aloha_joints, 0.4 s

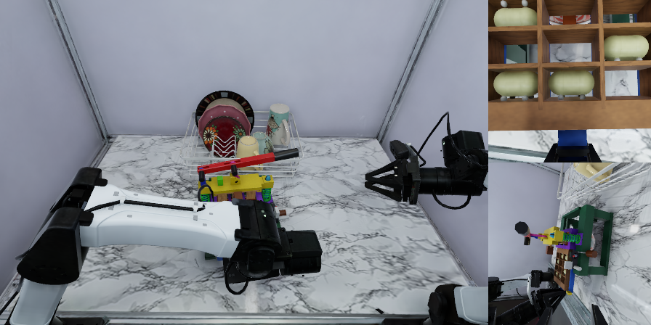R joints -12 68 48 -44 -69 11, 257 -293 229, 34 88 -32, 16 -39 -91, 29. L joints -85 123 105 -73 -26 -93, 114 -5 110, 44 5 -90, 14 -99 1, 22. Camera -186 11 652, 77 -1 -64, 0 -100 2
[-1.476, 2.144, 1.840, -1.272, -0.448, -1.616, 0.24, -0.204, 1.188, 0.840, -0.774, -1.201, 0.187, 0.31]

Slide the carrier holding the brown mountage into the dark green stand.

[-1.429, 2.144, 1.817, -1.242, -0.491, -1.571, 0.00, -0.204, 1.188, 0.840, -0.774, -1.201, 0.187, 0.32]
